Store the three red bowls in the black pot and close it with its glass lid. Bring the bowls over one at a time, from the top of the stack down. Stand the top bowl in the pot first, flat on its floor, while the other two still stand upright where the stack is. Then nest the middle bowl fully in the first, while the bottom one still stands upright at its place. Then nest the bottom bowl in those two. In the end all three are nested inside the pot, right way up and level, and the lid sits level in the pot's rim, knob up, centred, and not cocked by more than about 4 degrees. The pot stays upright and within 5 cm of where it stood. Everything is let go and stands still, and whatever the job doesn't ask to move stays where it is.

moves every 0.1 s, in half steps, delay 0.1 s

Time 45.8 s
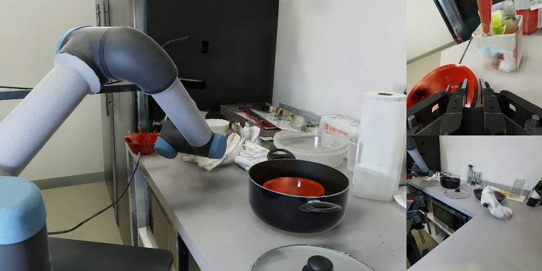C516 R465596589469554578594531516017

R493514507
R495510503
R498506501
hold
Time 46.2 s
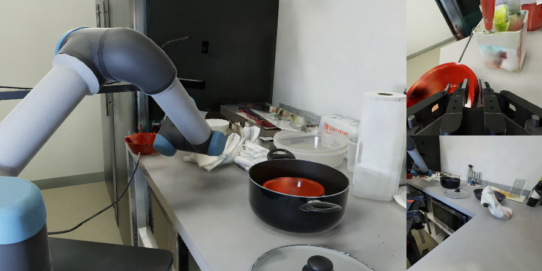C516 R464597590469555577594531516017

hold
R500502500500500500483
R500502500500500500483
R500500500500500500483
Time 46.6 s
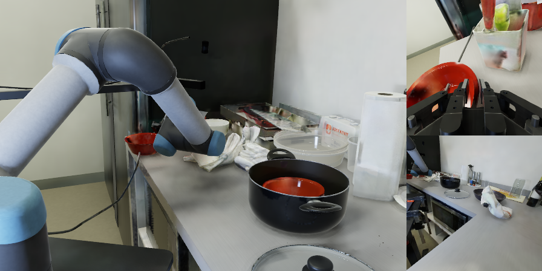C516 R464598590469556577594531516017

hold
hold
hold
hold
